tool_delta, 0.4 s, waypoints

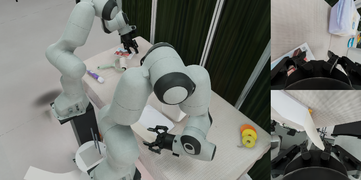R 69 1007 592, -82 36 45, -35 33 -88, 60. L -5 1064 1321, 38 82 -43, 54 -58 -61, 85. Camera 1092, 0 74 67, 100 -1 0

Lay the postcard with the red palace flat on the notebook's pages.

R500500500500500500499 L499477484501500501501
